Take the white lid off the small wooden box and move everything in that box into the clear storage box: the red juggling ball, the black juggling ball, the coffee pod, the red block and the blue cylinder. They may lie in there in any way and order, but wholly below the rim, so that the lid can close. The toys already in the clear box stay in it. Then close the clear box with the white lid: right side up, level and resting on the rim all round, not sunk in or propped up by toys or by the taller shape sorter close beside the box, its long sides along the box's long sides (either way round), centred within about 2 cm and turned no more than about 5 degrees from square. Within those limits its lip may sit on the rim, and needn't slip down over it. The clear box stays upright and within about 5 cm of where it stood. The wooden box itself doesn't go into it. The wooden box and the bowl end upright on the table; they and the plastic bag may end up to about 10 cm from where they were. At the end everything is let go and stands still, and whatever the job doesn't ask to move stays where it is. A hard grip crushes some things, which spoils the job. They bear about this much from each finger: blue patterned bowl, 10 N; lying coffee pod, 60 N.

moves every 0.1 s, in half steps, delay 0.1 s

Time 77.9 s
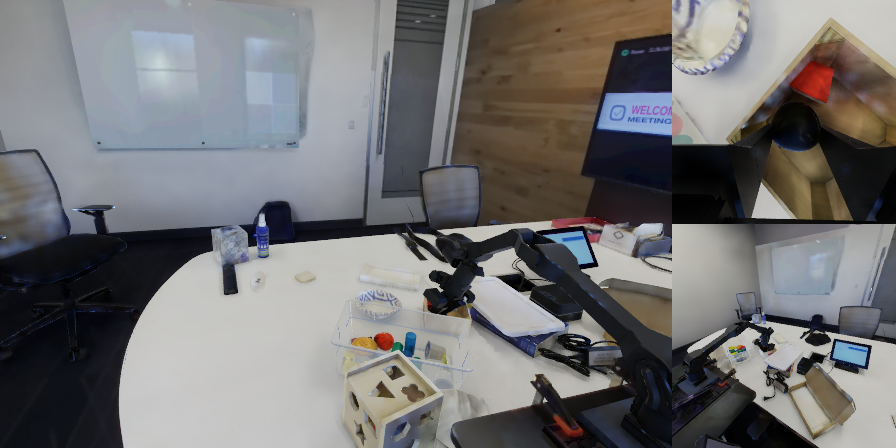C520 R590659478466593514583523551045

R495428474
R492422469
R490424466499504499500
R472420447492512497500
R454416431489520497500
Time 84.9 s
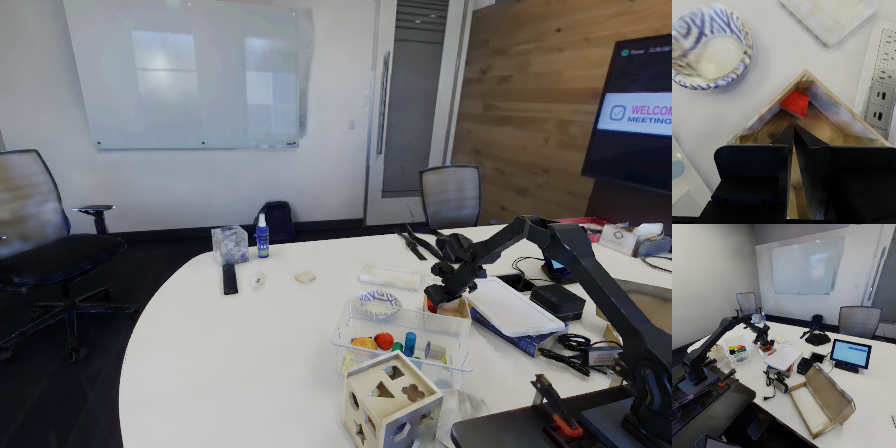C520 R591654484471587540584503554000

R510528529
R516504534
R517500533
R511494523
R507488513
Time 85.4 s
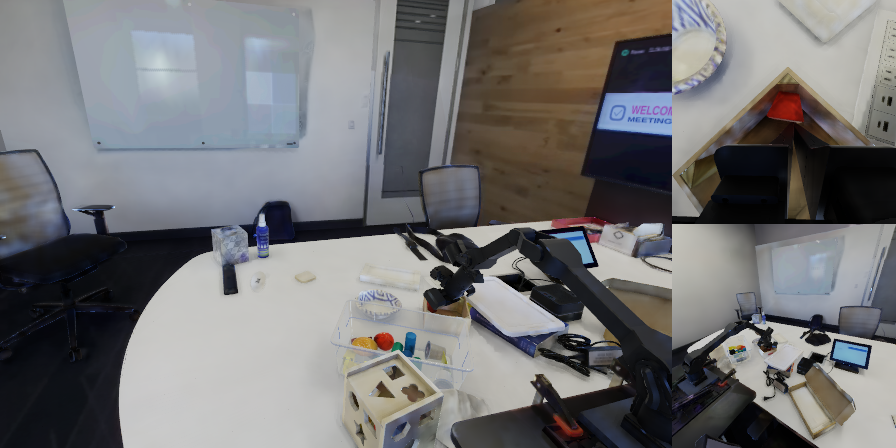C520 R594660491472587540584503553000

R495486494500500500540
R485482484500500500540
R488488487500500500534
R493494496500500500513
hold
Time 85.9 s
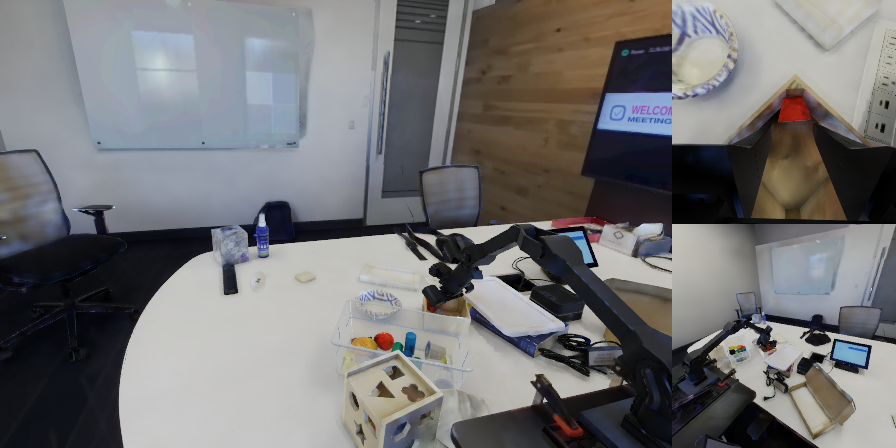C520 R592657490471587540584503554045

hold
hold
hold
R498510507497504500500
R498520513496508498500
R497524514497506500500
